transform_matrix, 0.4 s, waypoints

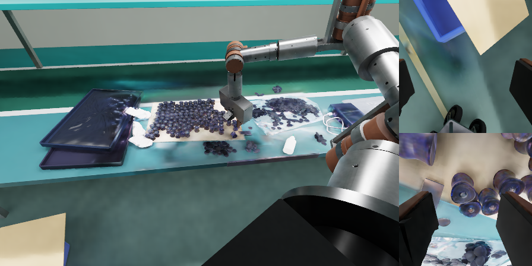R 564 -548 60, 7 -26 -96, 100 -3 8, 41. L 563 459 -35, 24 2 -97, 64 -76 14, 72. Base. Head -35 43. Camera 138 -45 582, 59 -43 -68, -58 -81 0
right matrix: 0.051 0.996 0.069 0.564 0.965 -0.031 -0.259 -0.548 -0.256 0.079 -0.963 0.060; gripper: 0.041
left matrix: 0.731 0.639 0.238 0.563 0.655 -0.755 0.016 0.459 0.190 0.145 -0.971 -0.035; gripper: 0.072
base: 0.000 0.000 0.000
head: -0.618 0.750

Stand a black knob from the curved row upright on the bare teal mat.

right matrix: -0.437 0.869 0.231 0.555 0.837 0.487 -0.248 -0.539 -0.328 0.085 -0.941 0.063
left matrix: 0.733 0.637 0.239 0.563 0.654 -0.757 0.014 0.459 0.189 0.146 -0.971 -0.035
head: -0.616 0.750
